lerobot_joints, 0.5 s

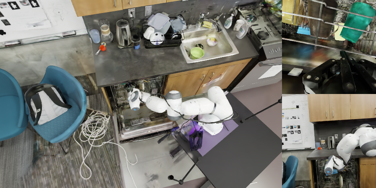R joints 67 80 -44 -76 -69 141 136, 728 315 -109, 89 -40 -21, 37 91 -17, 0. Camera -90 767 1436, 36 -27 -89, -60 -80 0
{"j1.pos": 66.8, "j2.pos": 80.1, "j3.pos": -43.5, "j4.pos": -76.5, "j5.pos": -68.5, "j6.pos": 141.4, "j7.pos": 136.0, "grip.pos": 0}

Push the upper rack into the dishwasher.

{"j1.pos": 64.3, "j2.pos": 80.6, "j3.pos": -43.2, "j4.pos": -74.8, "j5.pos": -69.0, "j6.pos": 144.0, "j7.pos": 134.0, "grip.pos": 0}
